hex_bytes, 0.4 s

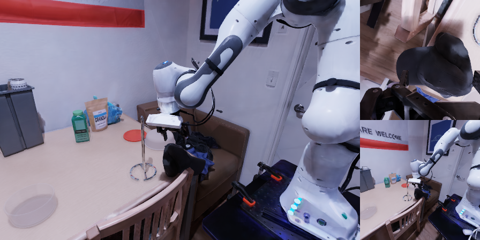R 5 442 728, 17 98 13, -93 12 35, 88. Camera 664, 2 42 91, 100 -6 0

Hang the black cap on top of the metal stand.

8658FF97A81B7F881E016
